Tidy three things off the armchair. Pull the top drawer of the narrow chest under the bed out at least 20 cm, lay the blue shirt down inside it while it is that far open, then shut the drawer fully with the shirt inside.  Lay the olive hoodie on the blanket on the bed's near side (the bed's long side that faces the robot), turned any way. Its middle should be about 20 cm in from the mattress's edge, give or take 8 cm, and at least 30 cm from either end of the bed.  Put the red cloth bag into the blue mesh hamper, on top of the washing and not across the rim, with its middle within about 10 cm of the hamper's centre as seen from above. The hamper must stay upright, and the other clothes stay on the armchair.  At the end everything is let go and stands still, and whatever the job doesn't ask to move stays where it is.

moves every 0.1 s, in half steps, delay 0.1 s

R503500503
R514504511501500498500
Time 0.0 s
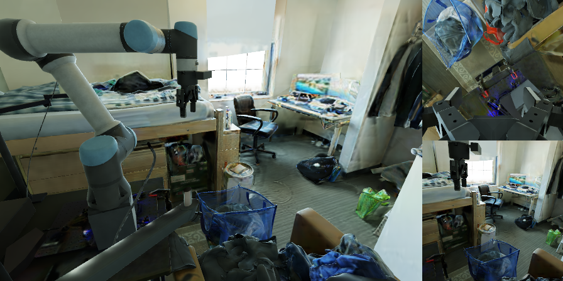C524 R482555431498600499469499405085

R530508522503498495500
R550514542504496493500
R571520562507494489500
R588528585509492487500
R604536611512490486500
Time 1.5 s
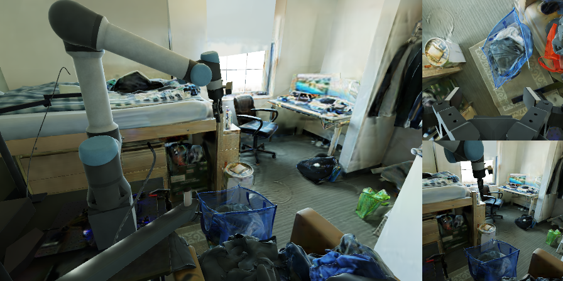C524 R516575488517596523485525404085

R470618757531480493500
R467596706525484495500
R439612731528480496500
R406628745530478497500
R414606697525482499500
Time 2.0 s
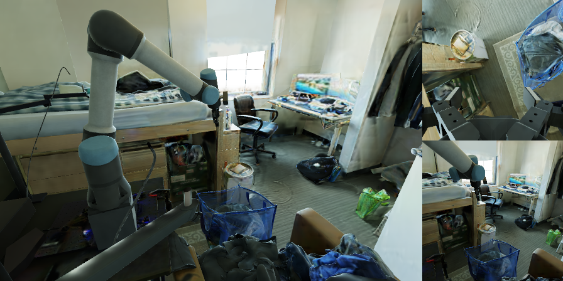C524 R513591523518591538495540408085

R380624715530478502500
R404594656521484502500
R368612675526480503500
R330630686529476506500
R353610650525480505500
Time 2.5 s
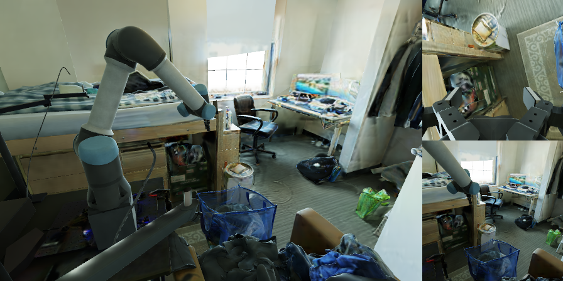C524 R500605550514585551504551414085

R315626655527476507500
R357594609519482507500
R321612614521478508500
R285626612524474512500
R319604587519480509500
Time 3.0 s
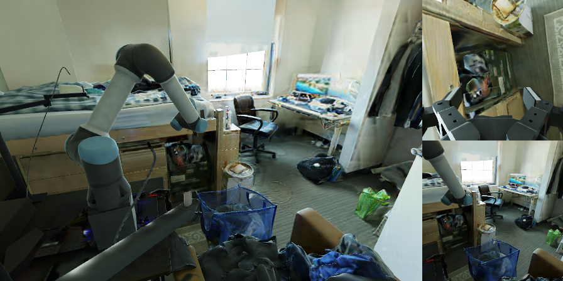C524 R474623574505577564512563423085

R288616582522476512500
R270622568522474512500
R314598549518480511500
R294606538519478513500
R287606521517476514500
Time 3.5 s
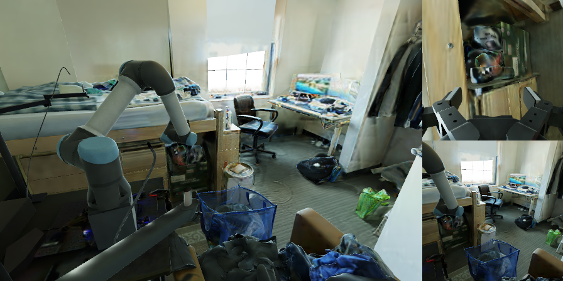C524 R444640586493569572517572433085

R276610510517476514500
R274608498517474514500
R290600487515476514500
R317586479512480513500
R351570475510484512500
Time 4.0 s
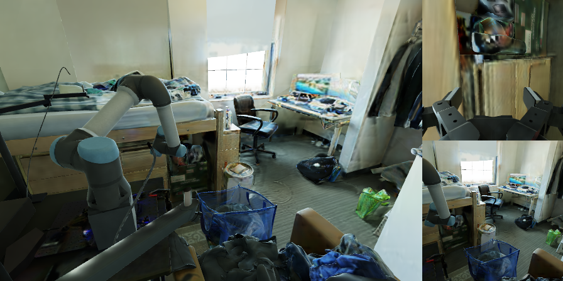C524 R413654589479561576519579442085

R391552478507488508500
R430534483504492505500
R459522489501494504500
R477514492
R488510495
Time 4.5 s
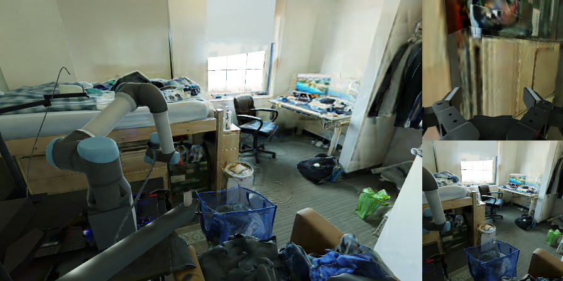C524 R398661586472557577520582446085

R493508496
R494506495
R495506497
R497504497
R498504499
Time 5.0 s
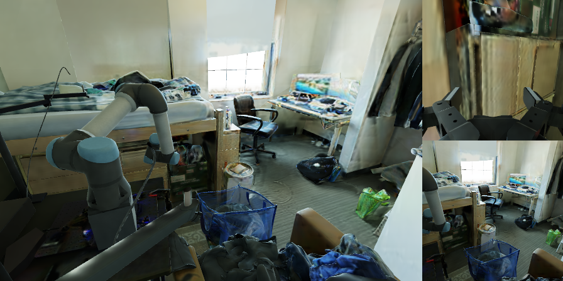C524 R396662586471557577520582446085

R499502498
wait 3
R500504508
R498516528504502501500
R494534556509502502500
R488556587513502502500
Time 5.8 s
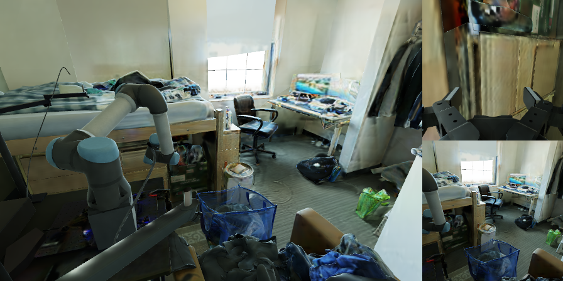C524 R396663587471557577519582446085

R479576613518502503500
R469592628521500506500
R460602631523500508500
R449606624523500508500
R445602610524500510500
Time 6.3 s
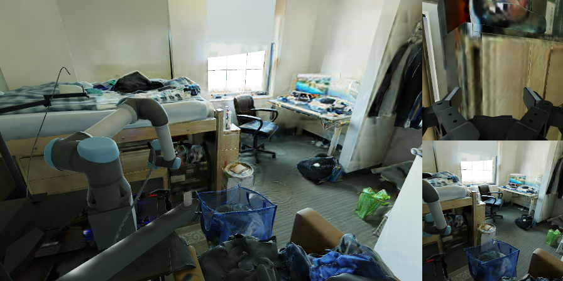C524 R393673601471551581517586452085

R443592590521500508500
R450578569519500507500
R460558547514500506500
R473536529509500503500
R484520515507500502500
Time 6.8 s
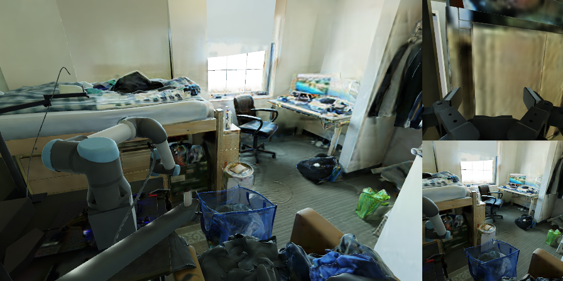C524 R385687615469540586514592462085

R492510509
R497504505
hold
hold
hold
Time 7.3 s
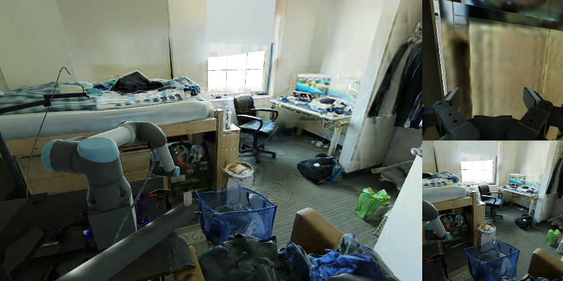C524 R384690617468538587513593464085

hold
hold
hold
R495500510500500500483
R490504522498500501483
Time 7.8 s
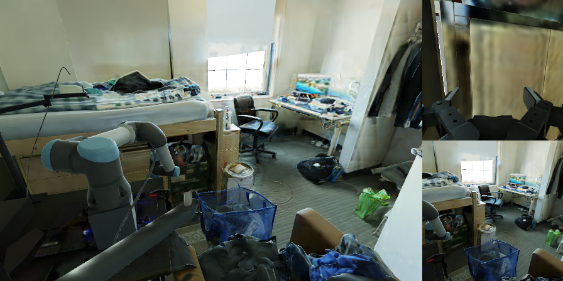C524 R384690617468537587513593465085

R486506531498500501483
R482508539
R482508539500500500493
R482508539
R485508534
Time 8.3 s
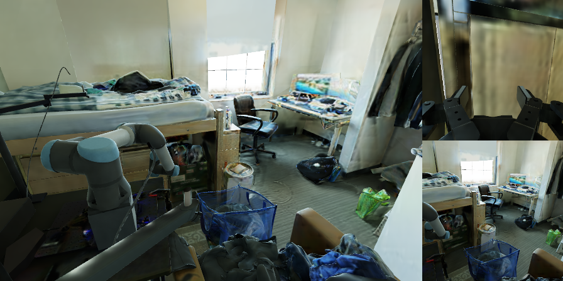C524 R382690622468537587513593465068

R486506531
R488506529
R489506526
R488506524
R492504521
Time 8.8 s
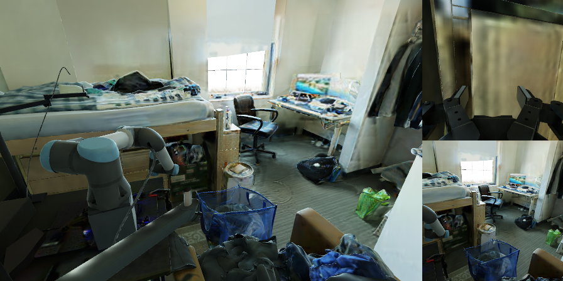C524 R380691626468537587513593465068

R491504519
R492504517
R492504517
R494504514
R494504514
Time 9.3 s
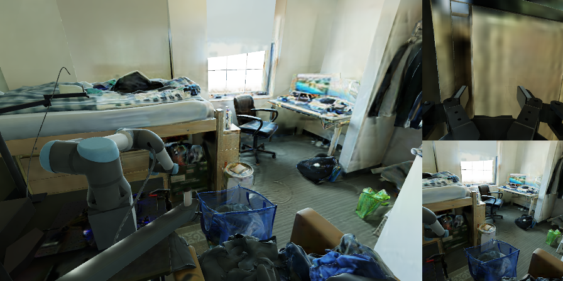C524 R378692629468537587513593465068

R495504512
R495504512
R497504509
R497504509
R496504507
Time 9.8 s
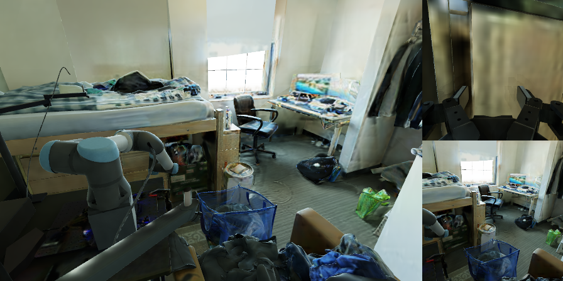C524 R378692631468537587513593465068

R497506505
R499506502
R499508502
R498508501
R498508501
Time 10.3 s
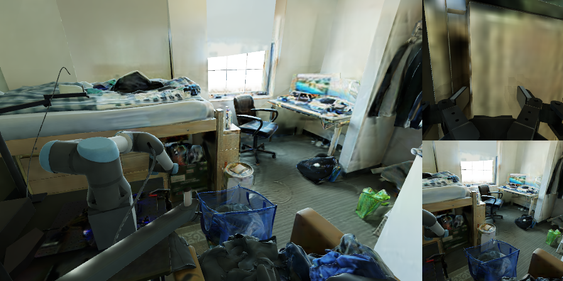C524 R377693632468537587513593465068

R498508501
R500510500
R500510500
R500508500
R500508500
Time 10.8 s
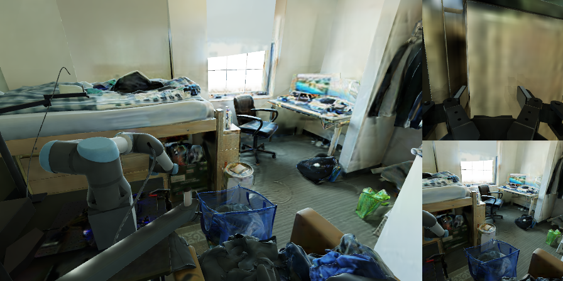C524 R377694632468537587513593465068

R500508500
R500508500
R499508498
R501508498
R501508498
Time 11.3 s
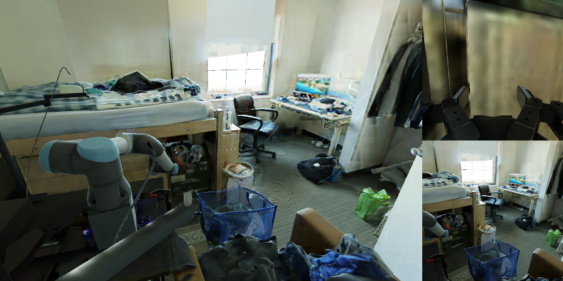C524 R377694632468537588513593466068

R501508498
R501508498
R501508498
R501508498
R501508498
R501508498
R501508498
R504508486496500499500
R509508474
R513506465494500500500
R517506458491500498500
R517506453491500498500
R519506451491500498500
R516506456493500498500
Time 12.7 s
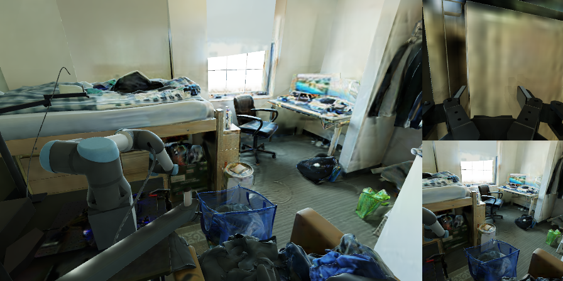C524 R379694628469539587513592464068

R516506456489500497500
R516504456482500495500
R517504453477498494500
R517504451474498491500
R516504456477500492500
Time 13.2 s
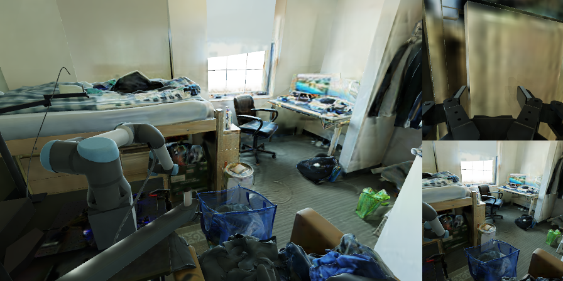C524 R381693622470544584515590458068

R516504456477500492500
R515504454477500492500
R517504451475500493500
R518504449475500493500
R520504448475500493500
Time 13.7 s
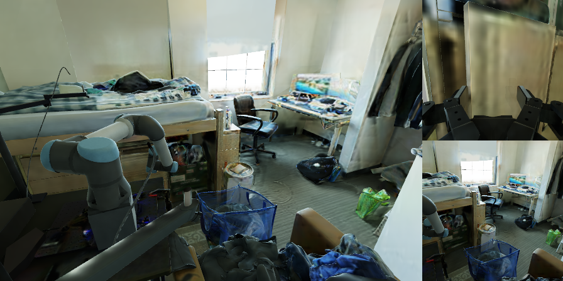C524 R383693616472554579519584449068

R515504458479500494500
R515504458479500494500
R516504456479500494500
R517504453477500494500
R518504449477500494500
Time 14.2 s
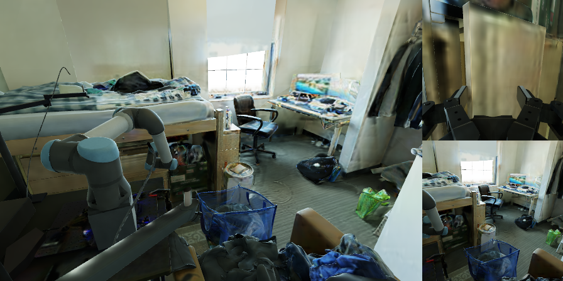C524 R385692610474563573522578441068

R519504446477500492500
R519504451479500494500
R518504449479500494500
R518504449479500494500
R518504447479500494500
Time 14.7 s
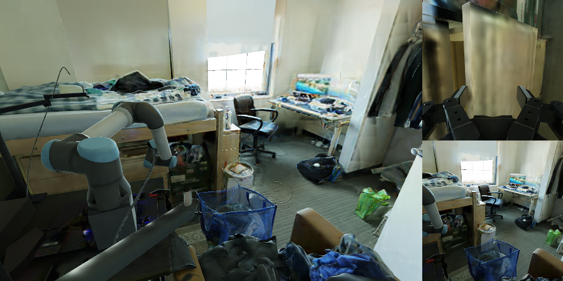C524 R388692604476570567524572435068

R519504446479500494500
R519504444479500494500
R519504444479500494500
R519504444480500496500
R519504444480500496500
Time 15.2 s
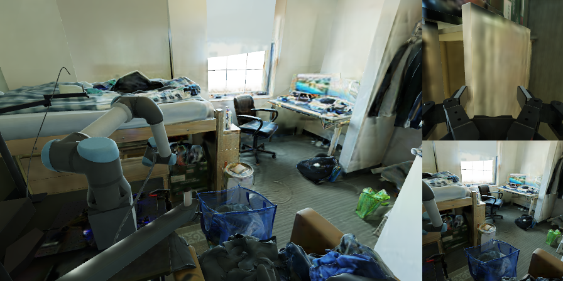C524 R390691597478576561527565429068

R521504444482500495500
R521504444482500495500
R520504442482500495500
R520504442482500495500
R520504442482502495500
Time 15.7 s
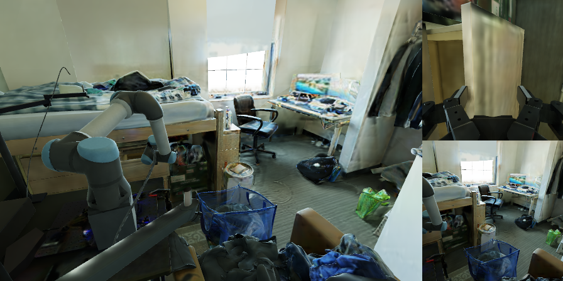C524 R393691590480582554529558423068

R519504444482502495500
R517504453484502494500
R516504456486500496500
R515502458486500496500
R514500462489500497500
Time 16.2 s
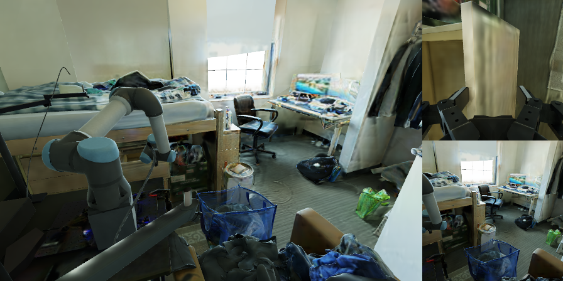C524 R395691583483586548529551419068

R513500465491500497500
R511498467491500498500
R510498470491500498500
R510498472493500498500
R509498474493500498500
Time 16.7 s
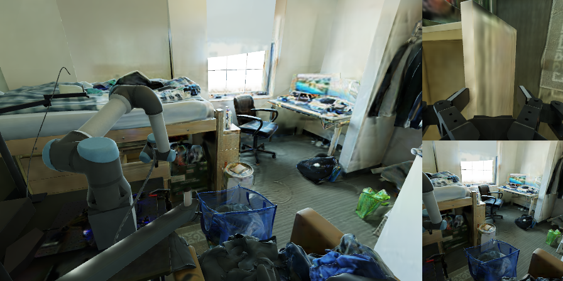C524 R397691578484588544530547417068

R510496476493500498500
R508496479
R507496481
R508496483
R506496484496500499500
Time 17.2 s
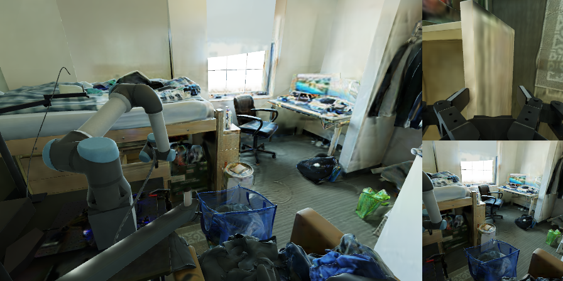C524 R398691575485590542531544416068

R506498486
R506498486
R505498488
R505496488496500499500
R505496488
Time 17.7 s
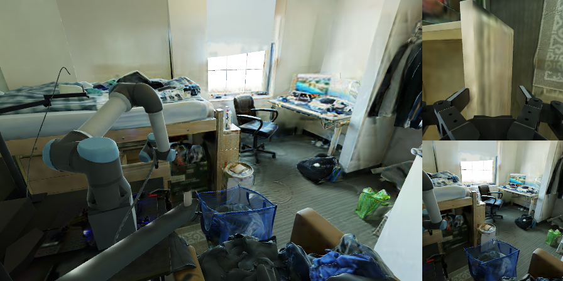C524 R398691574485590541531543415068

R505496488
R505496488
R505496488
R505496488496500499500
R505496488
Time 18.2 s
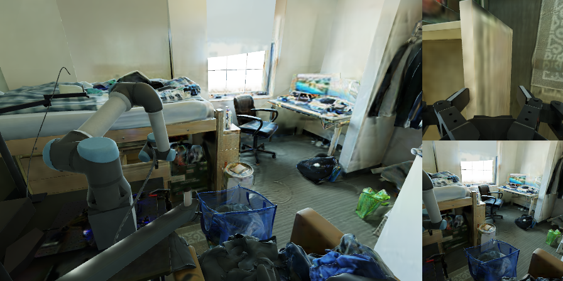C524 R399691573486591540531542415068

R507496488
R505498490
R504498493
R505498494
R503496495
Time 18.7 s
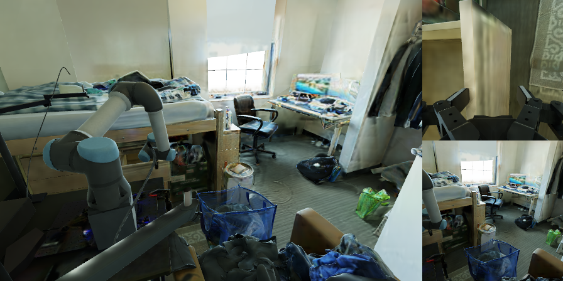C524 R399691571486591539531541414068

R503496497
R503496497
R503498497
hold
hold
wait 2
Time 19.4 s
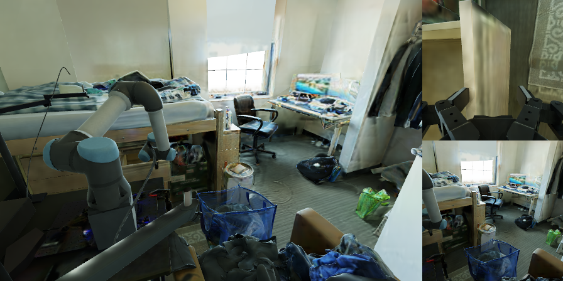C524 R399690571486591538531540414068

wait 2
R503488503
R503476503
R506464505
R506456507
R506450507
R506448507
R504450507
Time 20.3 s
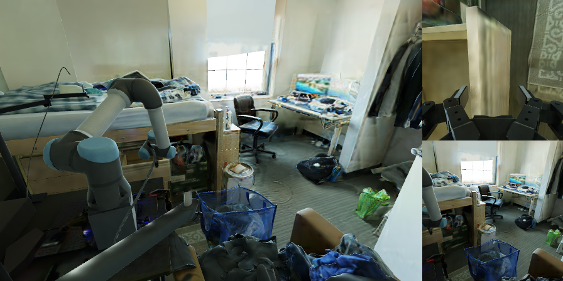C524 R400686571486592537531540414068

R504460507
R502472508
R502482506
R500488506
R500492506
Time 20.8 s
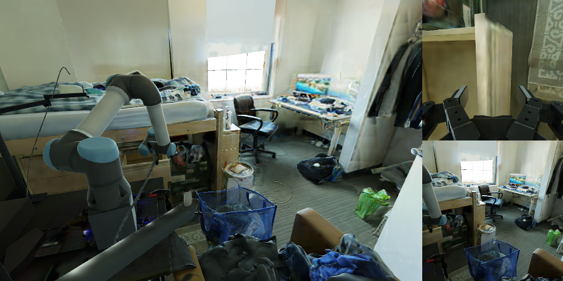C524 R401681571486592537531540414068

R500494506
R500494506
R499496504
R499496504
R499498504
hold
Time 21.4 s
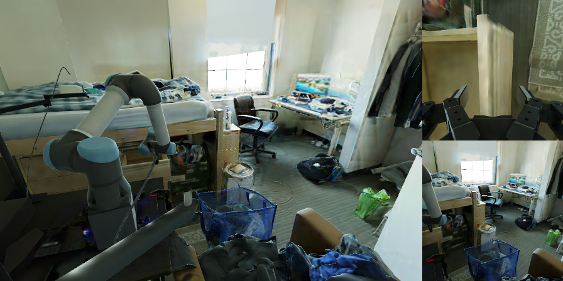C524 R401680571486591538531540414068

hold
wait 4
R510500499
R542492502499500496500
R593482506498502492500
R661466507498504488500
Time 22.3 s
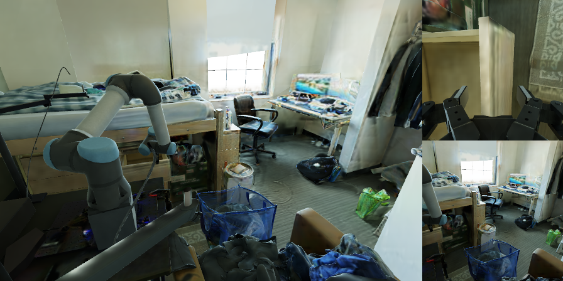C524 R401680572486591538531541414068

R730450503497506484500
R700456499498504486500
R750444486497506482500
R802432462494506481500
R752444465495506483500
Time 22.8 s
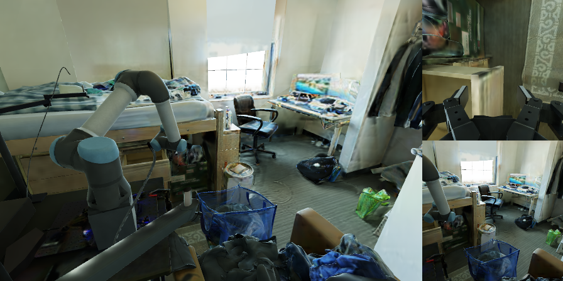C524 R430674572493593537532537413068

R808428434492506481500
R732446444494504485500
R791428405490506482500
R724444419494504485500
R789424370489506483500
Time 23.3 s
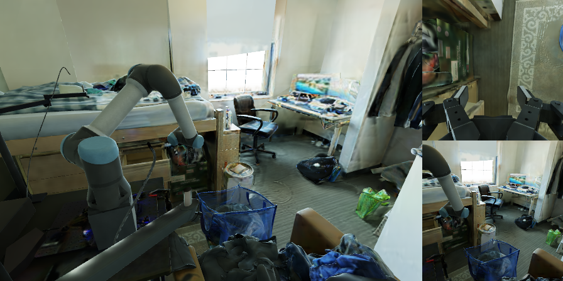C524 R471665564503594534533532411068

R723440392492504488500
R785420334487506485500
R719436366490504488500
R772416300485506486500
R708434338488504489500
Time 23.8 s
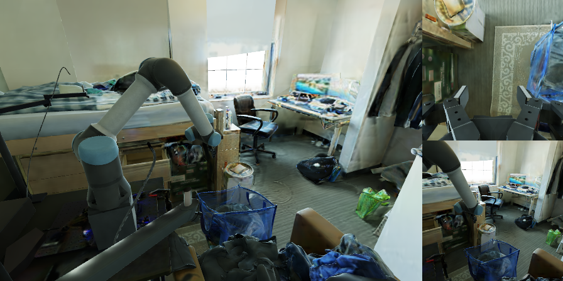C524 R509655546511595529533525409068

R655450375491504492500
R691432314487504491500
R647446350489504493500
R701420263483504491500
R659434305486504494500
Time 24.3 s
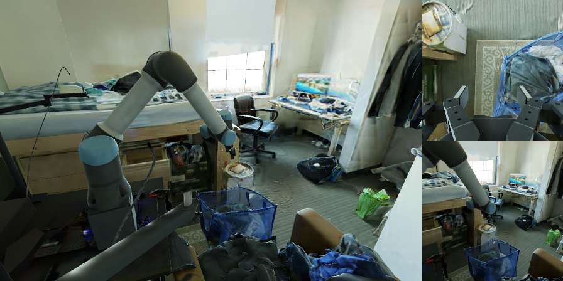C524 R537646522516596524532518407068

R688414227481504493500
R642432283486504496500
R603448334491504497500
R614432272487504498500
R584446321489504497500
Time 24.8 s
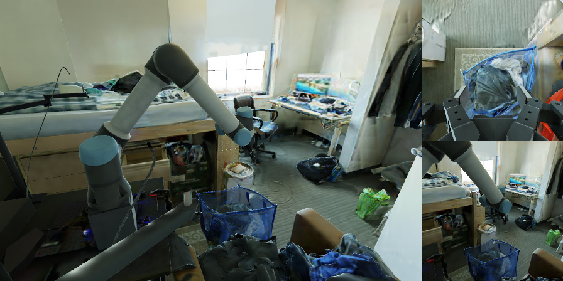C524 R561635490519597516531510405068

R607422235485504498500
R580438286487502498500
R583420219484504501500
R560438280487502500500
R555424227486504502500
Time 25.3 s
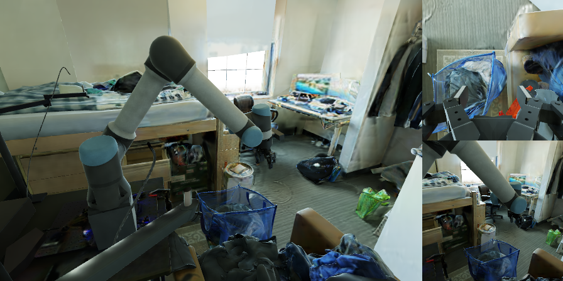C524 R574626457520597509529503404068

R536440291488502502500
R528430250487502504500
R515422226487502504500
R507436277488502503500
R494434270488502503500
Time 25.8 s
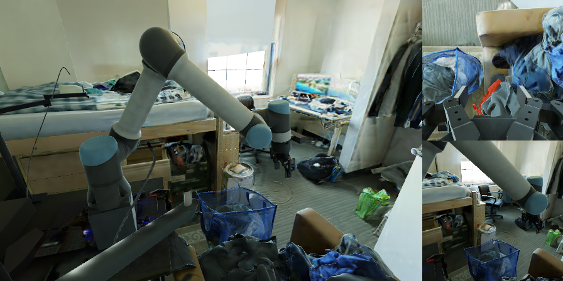C524 R580616420519598502528497404068

R485438288489502505500
R480444308491502505500
R482456347493502504500
R486470396
R489482436
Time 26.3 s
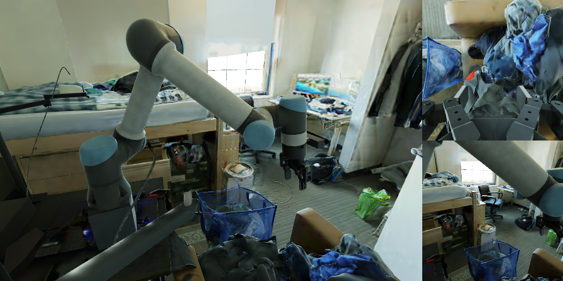C524 R579608393517598498527493404068

R494488464
R496494480
R498496488
R498496492
R498498494
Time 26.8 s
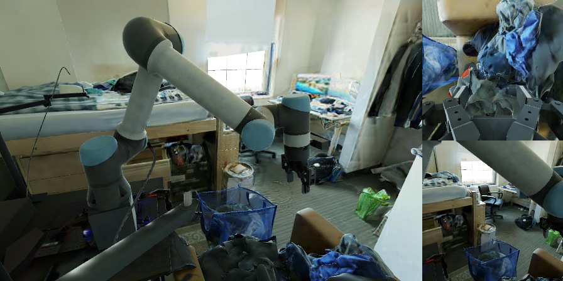C524 R578606385517599496527492404068

hold
hold
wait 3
R514512492
R551540462498504499500
R600582422496508499500
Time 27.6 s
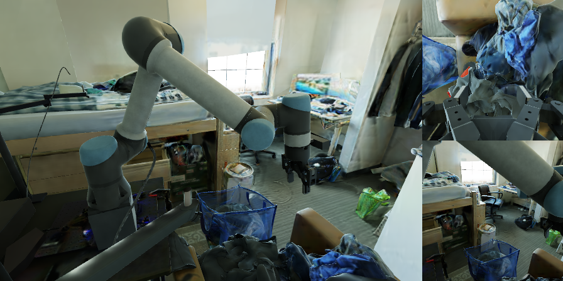C524 R578606384517598496527492404068

R641632383491510498500
R660670358489512499500
R628646383492510500500
R613650389492510500500
R585626412494508500500
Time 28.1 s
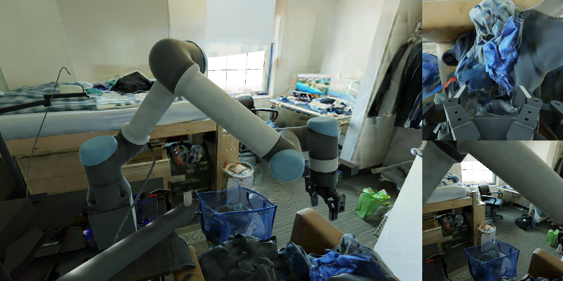C524 R597622369518598491522488403068

R557594439496506499500
R534566461
R517542478
R507526489
R503518495
